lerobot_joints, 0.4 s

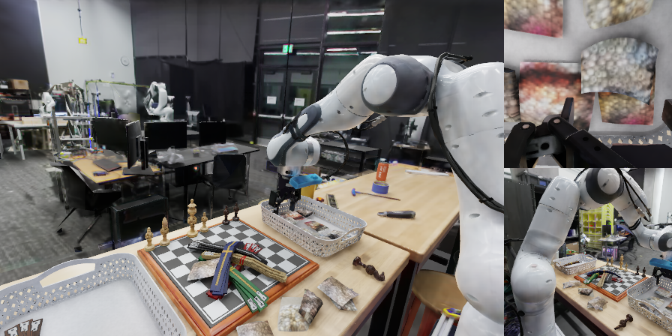R joints -14 25 -6 -105 5 131 -17, 609 -217 43, 0 0 -100, 10 99 0, 82. Camera 58 498 443, 70 -67 -24, -68 -73 6
{"j1.pos": -14.2, "j2.pos": 25.3, "j3.pos": -6.1, "j4.pos": -104.9, "j5.pos": 5.3, "j6.pos": 131.3, "j7.pos": -17.1, "grip.pos": 98}

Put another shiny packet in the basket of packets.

{"j1.pos": -13.2, "j2.pos": 20.0, "j3.pos": -6.0, "j4.pos": -105.5, "j5.pos": 4.2, "j6.pos": 126.7, "j7.pos": -16.2, "grip.pos": 97}
